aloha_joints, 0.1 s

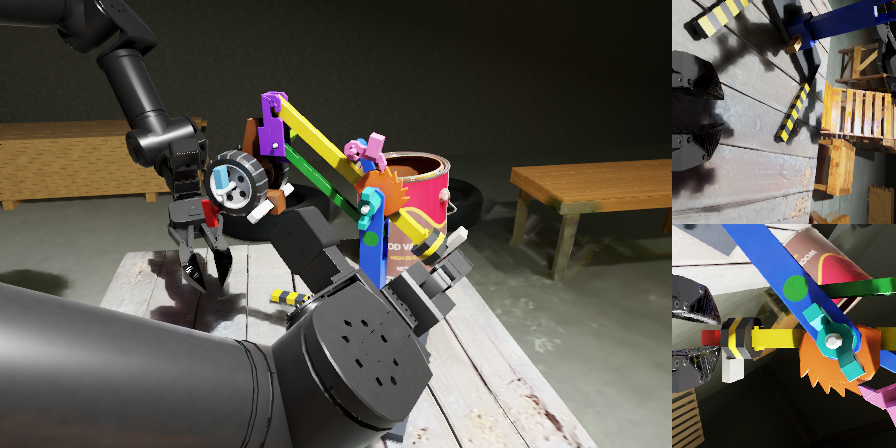R joints 106 -138 -74 -62 -25 -35 -8, 647 -105 174, 65 74 -16, 54 -31 78, 21. L joints 97 113 45 -104 51 -25 -15, 349 118 51, 23 -86 -46, -97 -25 -1, 23. Camera 424 -588 467, 16 90 -41, 99 -17 0
[1.701, 1.970, 0.781, -1.813, 0.894, -0.434, -0.257, 0.25, 1.856, -2.409, -1.284, -1.079, -0.436, -0.614, -0.133, 0.23]

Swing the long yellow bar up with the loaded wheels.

[1.701, 1.970, 0.781, -1.813, 0.894, -0.434, -0.257, 0.25, 1.852, -2.407, -1.284, -1.083, -0.437, -0.610, -0.138, 0.22]
